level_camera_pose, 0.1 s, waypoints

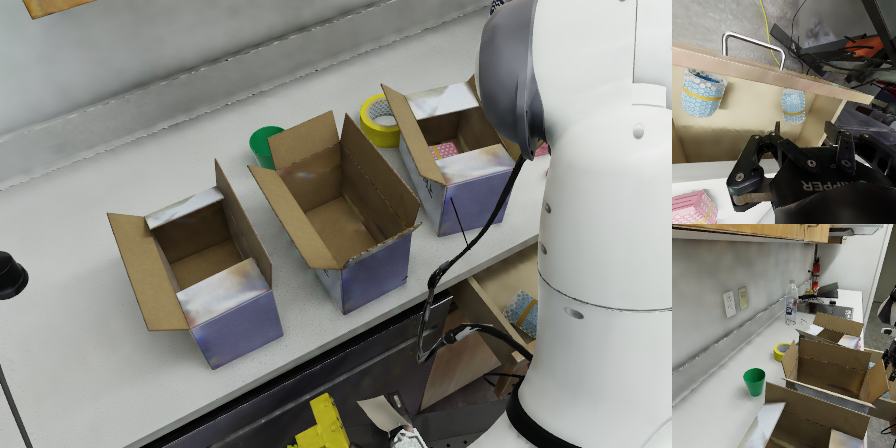R 353 890 509, -29 96 -1, -71 -22 -67, 78. Camera 1060, -3 81 59, 100 4 0
R588722377471596499429478433078

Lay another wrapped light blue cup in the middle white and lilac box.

R584739378472596500429479433078
